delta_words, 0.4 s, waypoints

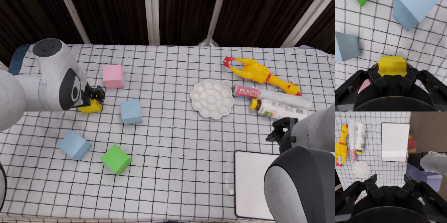R 252 517 93, -1 100 1, -7 1 -100, 85. L -283 782 350, 0 100 0, -99 0 -14, 80. Camera 831, 2 93 38, 100 -2 0

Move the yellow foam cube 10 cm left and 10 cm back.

L up 7 away 1 open 4
